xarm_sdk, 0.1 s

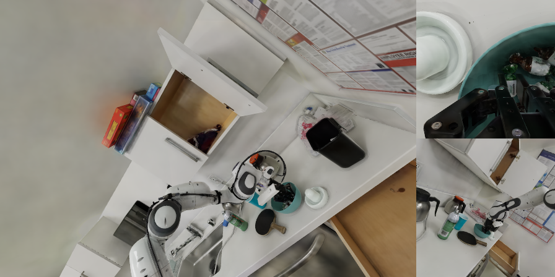R 630 -63 23, -3 -18 -98, -23 96 -16, 17. Camera 106 -659 637, 66 74 -9, 38 -43 -82
arm.set_servo_cartesian([630.0, -62.8, 22.8, -170.6, -4.2, -166.9])
arm.set_gripper_position(162)

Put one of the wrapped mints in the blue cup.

arm.set_servo_cartesian([629.8, -60.4, 44.6, -170.6, -4.2, -166.9])
arm.set_gripper_position(2)
